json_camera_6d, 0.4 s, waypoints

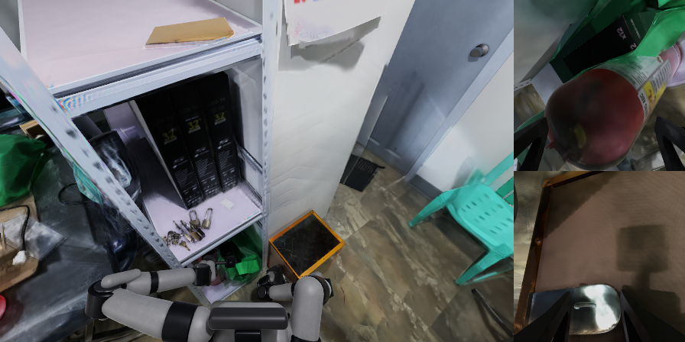R 139 586 1283, 55 38 74, -31 -73 61, 40. L -197 383 1062, 0 9 100, -2 100 -9, 89. Camera 1579, -2 -64 -76
{"right": {"position": [0.139, 0.586, 1.283], "rotation": [-0.772, 0.570, 0.282, -0.314, -0.727, 0.610], "gripper": 0.040}, "left": {"position": [-0.197, 0.383, 1.062], "rotation": [1.000, 0.019, 0.003, -0.018, 0.996, -0.088], "gripper": 0.089}}

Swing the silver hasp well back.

{"right": {"position": [0.117, 0.603, 1.266], "rotation": [-0.768, 0.574, 0.282, -0.314, -0.722, 0.617], "gripper": 0.035}, "left": {"position": [-0.197, 0.383, 1.062], "rotation": [1.000, 0.019, 0.003, -0.018, 0.996, -0.088], "gripper": 0.089}}
